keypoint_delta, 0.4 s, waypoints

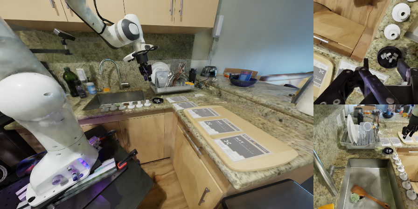R -65 147 666, 21 98 -1, -56 13 82, 51. Camera 534, -1 46 89, 100 2 0

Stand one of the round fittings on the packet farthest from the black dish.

R479648523479509499524491529
